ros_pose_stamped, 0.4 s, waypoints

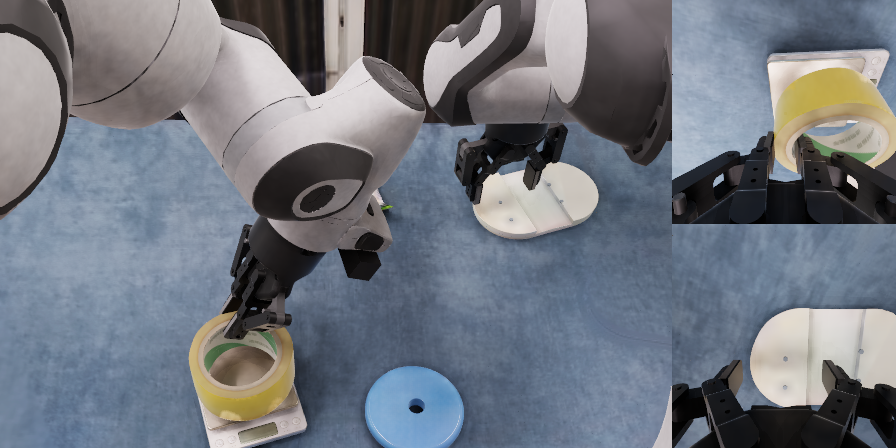R 620 -237 47, 0 0 -100, 32 -95 0, 71. L 386 87 93, -12 48 -87, -97 -25 0, 18. Camera -136 -17 835, 66 0 -75, 0 -100 0
right_pose: {position: {x: 0.6203, y: -0.2365, z: 0.0468}, orientation: {x: -0.987, y: -0.162, z: 0.000, w: 0.002}}
right_gripper: {position: 0.0708}
left_pose: {position: {x: 0.3859, y: 0.0869, z: 0.0926}, orientation: {x: -0.765, y: 0.592, z: 0.202, w: 0.156}}
left_gripper: {position: 0.0179}

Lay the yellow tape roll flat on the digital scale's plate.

right_pose: {position: {x: 0.6184, y: -0.2363, z: 0.0480}, orientation: {x: -0.987, y: -0.161, z: 0.000, w: 0.001}}
right_gripper: {position: 0.0710}
left_pose: {position: {x: 0.3862, y: 0.0880, z: 0.0901}, orientation: {x: -0.764, y: 0.591, z: 0.207, w: 0.156}}
left_gripper: {position: 0.0000}
